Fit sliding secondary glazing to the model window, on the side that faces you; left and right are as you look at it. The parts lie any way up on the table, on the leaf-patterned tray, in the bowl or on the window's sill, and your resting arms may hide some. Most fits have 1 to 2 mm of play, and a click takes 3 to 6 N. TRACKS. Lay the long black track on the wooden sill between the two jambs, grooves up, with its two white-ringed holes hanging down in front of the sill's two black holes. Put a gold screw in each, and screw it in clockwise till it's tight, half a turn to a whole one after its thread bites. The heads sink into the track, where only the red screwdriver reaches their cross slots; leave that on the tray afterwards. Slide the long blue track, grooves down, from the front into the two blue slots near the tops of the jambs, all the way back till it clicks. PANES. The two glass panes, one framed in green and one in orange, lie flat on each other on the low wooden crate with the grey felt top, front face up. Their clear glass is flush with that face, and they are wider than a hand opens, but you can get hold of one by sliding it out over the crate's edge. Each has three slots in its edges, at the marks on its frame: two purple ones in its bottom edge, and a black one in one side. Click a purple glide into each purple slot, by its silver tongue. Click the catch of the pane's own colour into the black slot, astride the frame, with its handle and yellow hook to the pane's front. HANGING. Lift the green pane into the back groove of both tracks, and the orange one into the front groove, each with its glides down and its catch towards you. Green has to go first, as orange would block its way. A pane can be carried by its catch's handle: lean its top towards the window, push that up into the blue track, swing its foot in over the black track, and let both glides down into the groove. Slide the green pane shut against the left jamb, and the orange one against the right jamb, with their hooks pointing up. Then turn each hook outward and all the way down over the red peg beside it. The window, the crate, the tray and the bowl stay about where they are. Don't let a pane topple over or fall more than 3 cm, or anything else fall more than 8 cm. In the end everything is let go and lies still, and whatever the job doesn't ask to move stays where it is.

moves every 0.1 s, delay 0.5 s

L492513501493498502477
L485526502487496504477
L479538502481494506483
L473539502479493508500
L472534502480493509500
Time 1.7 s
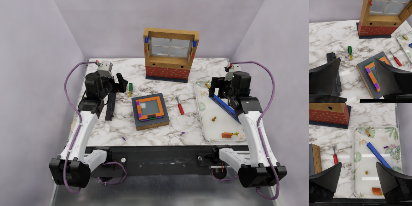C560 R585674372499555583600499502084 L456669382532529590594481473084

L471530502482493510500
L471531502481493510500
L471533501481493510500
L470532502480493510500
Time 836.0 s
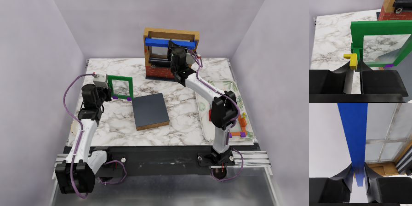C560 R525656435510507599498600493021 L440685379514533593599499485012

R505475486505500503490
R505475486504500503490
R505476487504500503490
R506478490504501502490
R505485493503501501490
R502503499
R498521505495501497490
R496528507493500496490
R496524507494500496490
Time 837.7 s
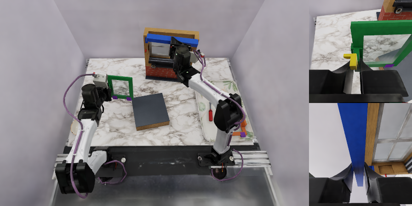C560 R527648432511502599495600498021 L440685379514533593599499485012

R500494499
R500494499
R500494499
R500494499
R501494499
R501494499
R500494499
R500495499
R500495499
R500497500
R500498501
R501500502
R500502503501500500490
R501504504
R501507505499501499490
R501508505
R500508504
R500509504
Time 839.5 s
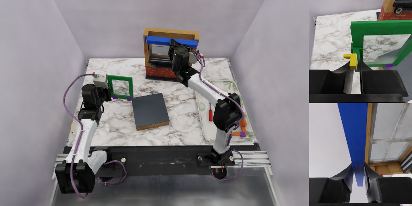C560 R527650432511504599496600496021 L440685379514533593599499485012

R500509504
R500508504
R500509504
R500508504
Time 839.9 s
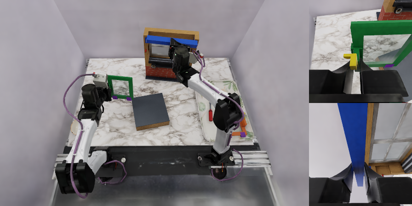C560 R527649432511503599496600497021 L440685379514533593599499485012

R500507504
R500504502
hold
hold
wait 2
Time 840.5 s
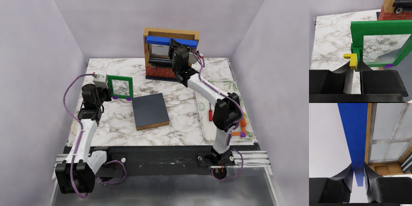C560 R527651433511504599496600496021 L440685379514533593599499485012

hold
hold
hold
R500500499
R500501499
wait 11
R499501498500499500490
hold
hold
R500496499
R500495499
R499495499
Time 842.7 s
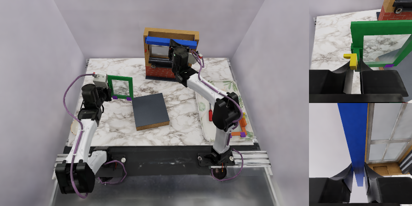C560 R527652433511505599497600496021 L440685379514533593599499485012

R499496499
R500495499
R500496499
R500496499
R500496499
R500496499
R501497499
R500497499
R501497499
R500497499
R501498499
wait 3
